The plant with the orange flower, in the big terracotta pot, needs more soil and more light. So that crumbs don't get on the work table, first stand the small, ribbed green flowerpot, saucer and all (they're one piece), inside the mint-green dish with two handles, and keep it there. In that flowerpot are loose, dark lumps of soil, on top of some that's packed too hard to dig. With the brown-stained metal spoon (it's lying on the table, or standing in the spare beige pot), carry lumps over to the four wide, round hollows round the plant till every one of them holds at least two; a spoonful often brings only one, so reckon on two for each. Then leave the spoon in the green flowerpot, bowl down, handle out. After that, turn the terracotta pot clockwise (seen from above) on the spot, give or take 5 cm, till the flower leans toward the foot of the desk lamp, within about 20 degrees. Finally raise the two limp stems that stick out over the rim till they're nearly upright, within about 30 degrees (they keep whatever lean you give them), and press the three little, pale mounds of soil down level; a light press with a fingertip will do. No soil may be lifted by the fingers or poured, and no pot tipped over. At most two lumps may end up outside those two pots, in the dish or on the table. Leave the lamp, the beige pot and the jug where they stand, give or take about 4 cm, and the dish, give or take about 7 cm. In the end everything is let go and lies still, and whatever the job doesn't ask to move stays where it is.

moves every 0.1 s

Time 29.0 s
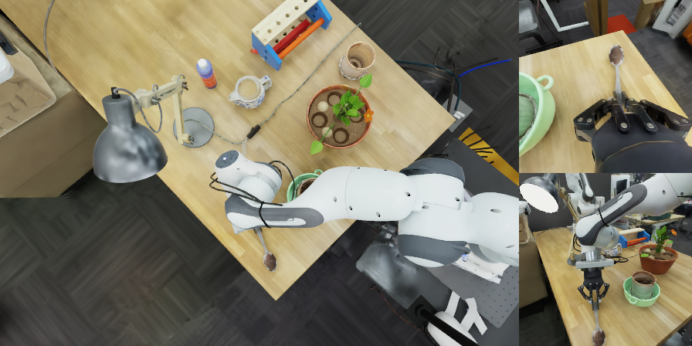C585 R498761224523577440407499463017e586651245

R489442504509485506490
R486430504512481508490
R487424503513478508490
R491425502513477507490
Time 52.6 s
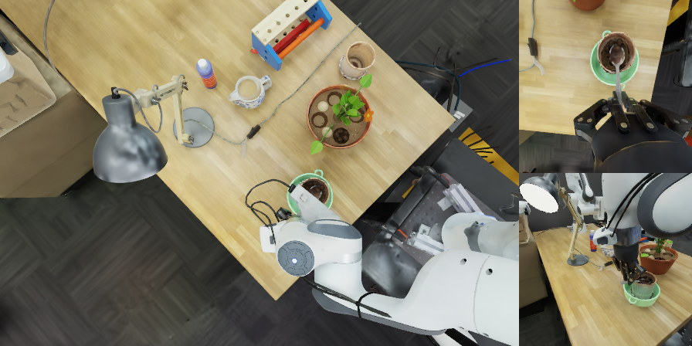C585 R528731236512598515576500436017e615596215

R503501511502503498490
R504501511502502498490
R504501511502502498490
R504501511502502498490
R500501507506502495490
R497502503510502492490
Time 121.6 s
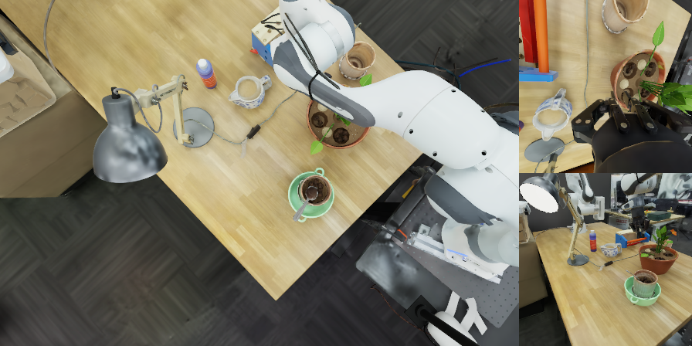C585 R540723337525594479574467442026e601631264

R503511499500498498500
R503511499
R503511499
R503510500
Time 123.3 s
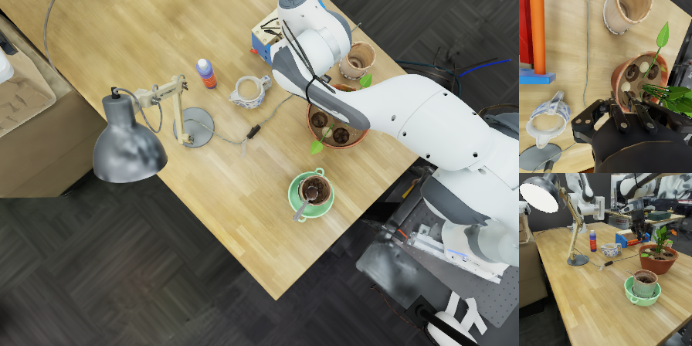C585 R542728337527594480575466443026e600632264

R508526491
R506523490
R505519491
R504516491
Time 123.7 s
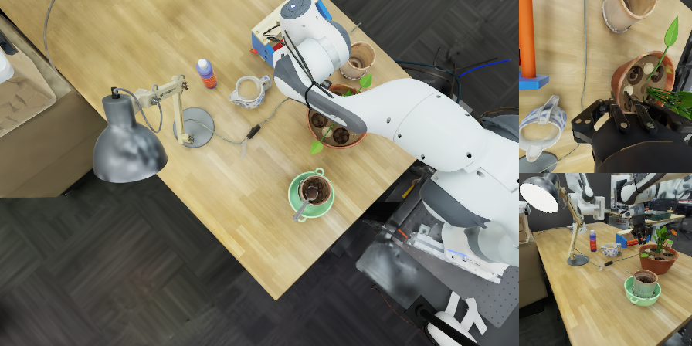C585 R543734336528594480575466443026e599632263

R503514492
R503513492
R502513492498500501500
R502513492
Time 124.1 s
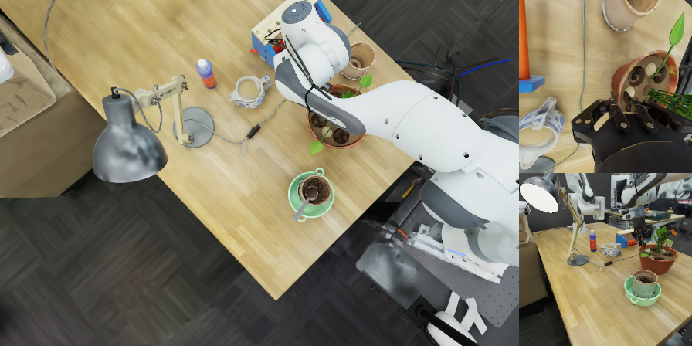C585 R545737335528594480575466443026e599632262

R501510493
R500508494
R499506495
R499505495
R499505495
R499505495
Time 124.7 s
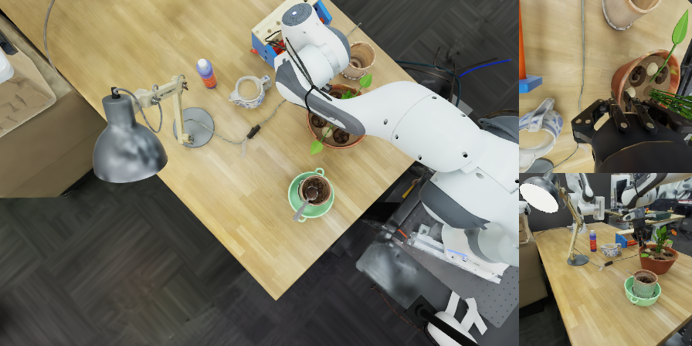C585 R545738335528594480575466443026e599632262

R499505495
R499503497
R500501498
hold
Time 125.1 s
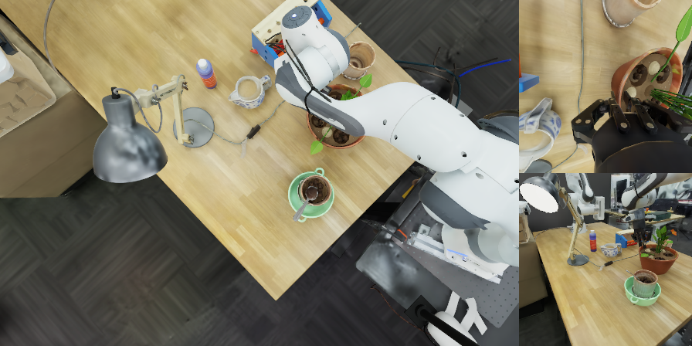C585 R545739334528594480575465444026e599633262

hold
R500499500500500500474
R500498500500500500474
R500498500500500500477
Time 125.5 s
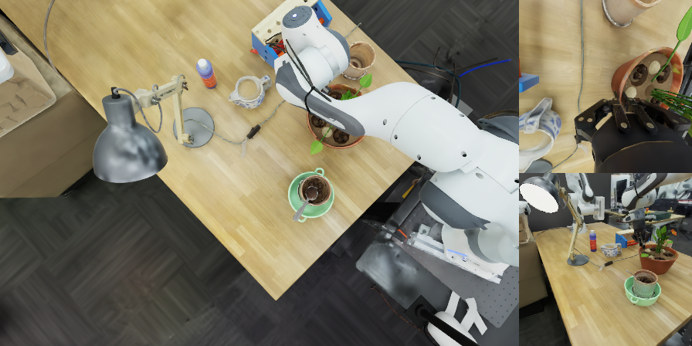C585 R545739334528594479575466443011e599633262

R500498500500500500487
R500499500500500500493
R500499500500500500493
R500499500500500500493
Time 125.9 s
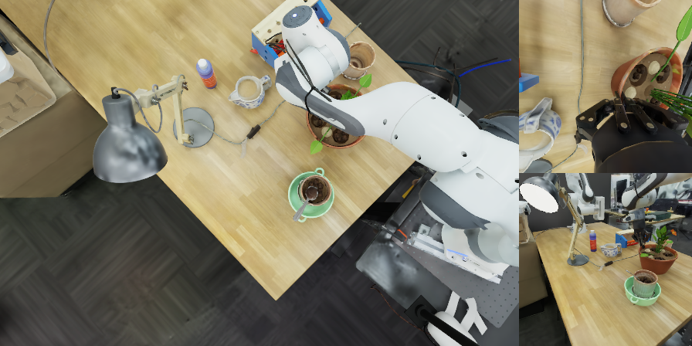C585 R545739334527594479575466444007e599632262

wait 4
R501494501500502500493
R502489502500504500493
R505487506500510500493
R509485510500517500493
R513485513500524499493
R516486514500528499493
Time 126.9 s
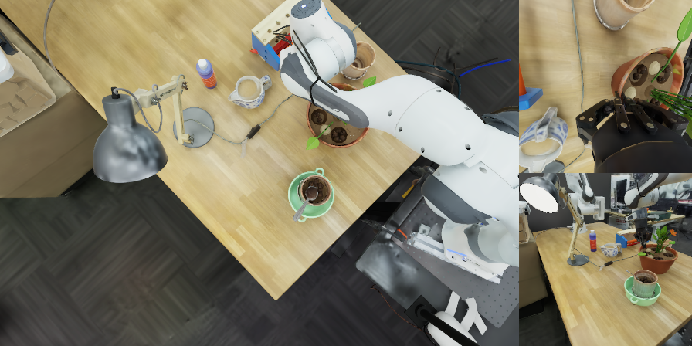C585 R547739337523594476567467434007e600632265

R518485512500531499493
R519484510499532498493
R520484506499531498493
R520483503499531498493
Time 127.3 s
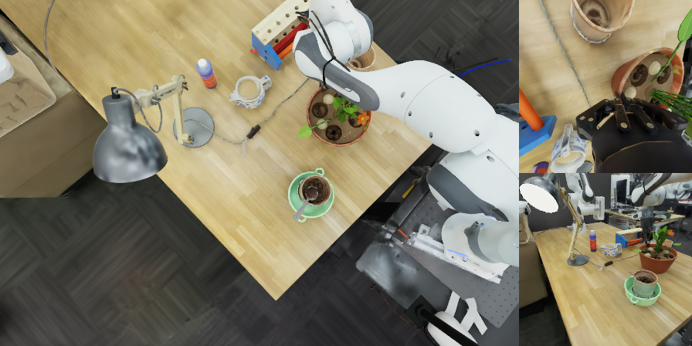C585 R552739342516594471548467419007e603632268

R520484500499530498493
R520484498499530499493
R520484497499530499493
R521484495499530499493
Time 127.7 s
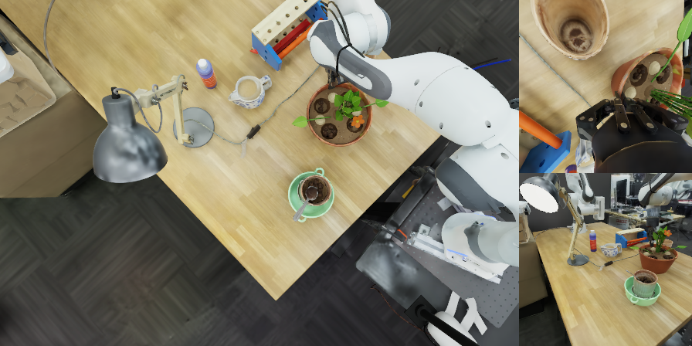C585 R559739344508594467525466409007e606628269

R521484494499530499493
R521484492499530499493
R521484491500531499493
R521484490500531499493
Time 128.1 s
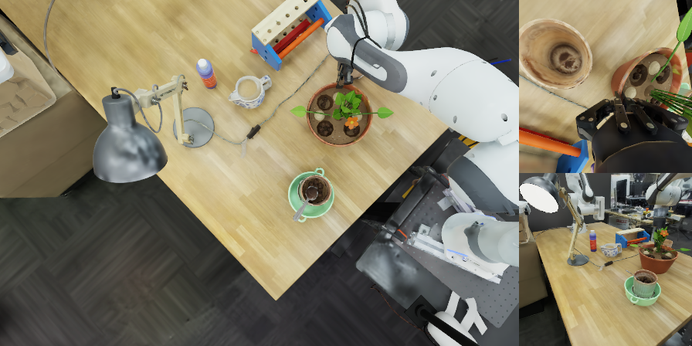C585 R565739344500594466500466406007e608623268

R521484488499531500493
R521484486499530500493
R520484484499530500493
R519484482499530500493
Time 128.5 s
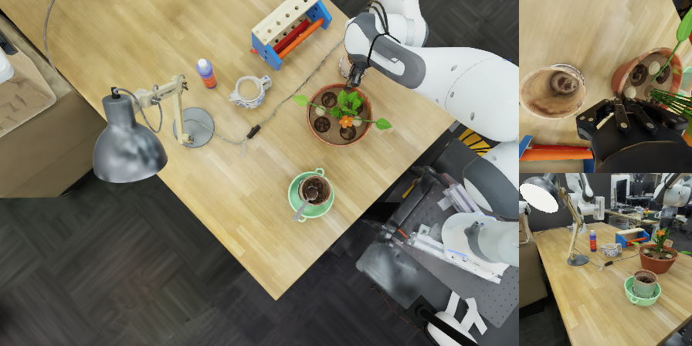C585 R573739343489594468471466410007e612616266

R518484481499530500493
R517484480499530500493
R516484480499530500493
R516484479500530500493
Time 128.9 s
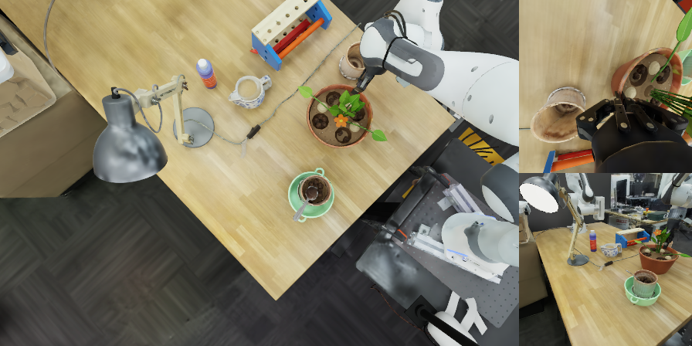C585 R579739339482594471449466421007e614609262

R515484479500530500493
R514484478500530500493
R513484477499531501493
R512484477499531501493
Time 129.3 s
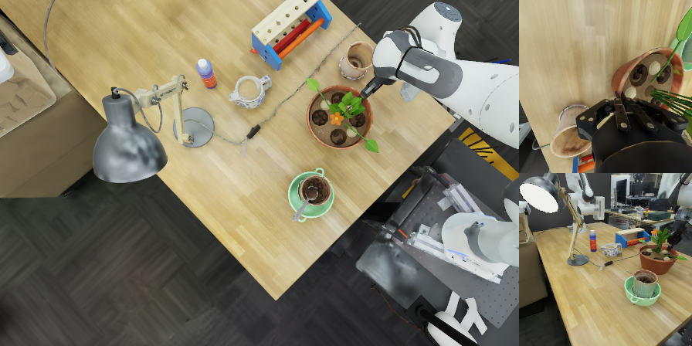C585 R584739333476594478429467438007e618603256

R511484477499531502493
R510484477500530502493
R508484477500530502494
R506484476500530502494
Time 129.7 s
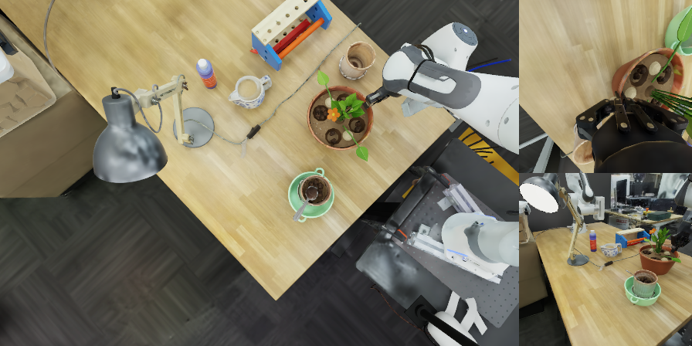C585 R588739327471595486415468459007e622597251

R504484476499530502494
R502484477499528503494
R500484484500522503494
R498484487500520503494
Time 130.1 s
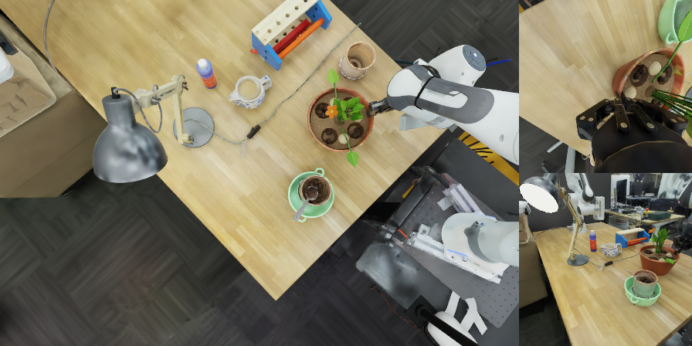C585 R590739320470595493407469480007e626593246

R496483490500518503494
R495483495500515503494
R494486498500512504494
R493489501501510504494
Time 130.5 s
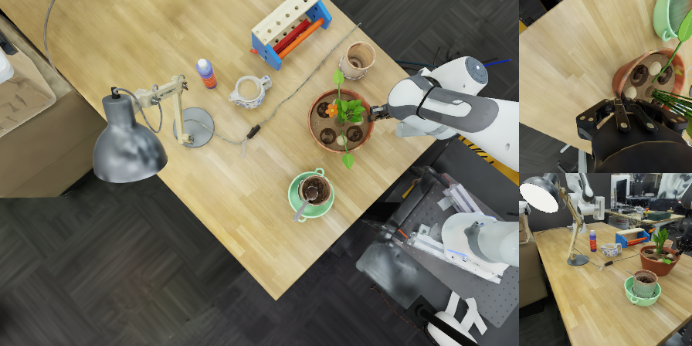C585 R590739317470595495405469489007e627591244

R493490504501508504494
R492493505501506504494
R492495506501503503494
R492495507501502503494
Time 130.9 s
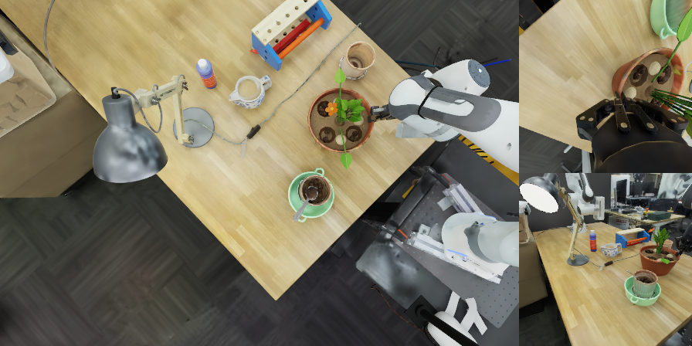C585 R590739316468595497406468494007e628591244

R492495507
R492495507
R492495507
R492495507
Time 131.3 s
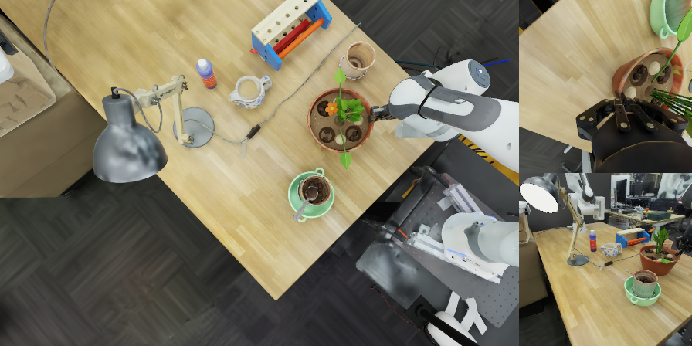C585 R590739316468595497406468494007e628591244

R493495507
R493495507
R494495508
R495495507
